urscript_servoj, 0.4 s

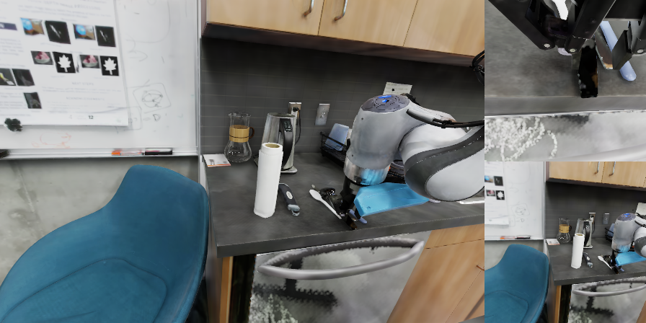R joints -29 -8 30 -157 -39 154 63, 411 -36 27, 12 -33 -94, -48 -85 24, 37. Camera 185 511 370, 76 -53 -38, -55 -83 7
servoj([-0.5140, -0.1369, 0.5204, -2.7479, -0.6821, 2.6818, 1.0943])
rq_move(148)

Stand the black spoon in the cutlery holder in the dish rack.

servoj([-0.5468, -0.0706, 0.5208, -2.7371, -0.7876, 2.7340, 1.1735])
rq_move(147)
